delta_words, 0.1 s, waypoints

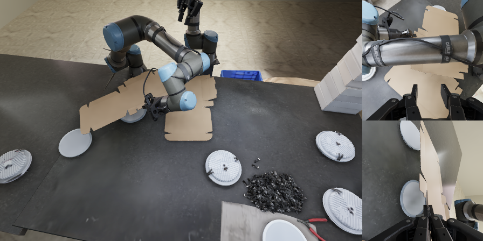R -201 670 543, -74 56 37, -33 -79 52, 3. L 4 366 793, -33 90 -29, -61 3 79, 45. Camera 915, -1 83 56, 100 2 0

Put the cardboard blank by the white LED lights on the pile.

R right 144 down 32 away 37 tipaway 1 ccw 18 tipleft 3 close 3 L right 0 tipaway 0 open 1
